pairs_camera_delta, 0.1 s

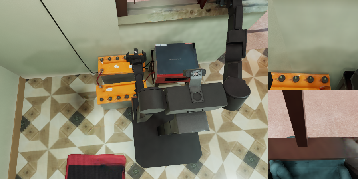R 624 -665 1158, -7 -71 70, 100 -8 2, 72. L 9 -274 1211, -9 -79 61, 99 -11 0, 99. Camera 1837, 0 -29 -96

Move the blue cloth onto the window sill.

R: position x=-8 y=-2 z=+8 rotation rx=-0.8 ry=+0.4 rz=-0.8 grip=-3
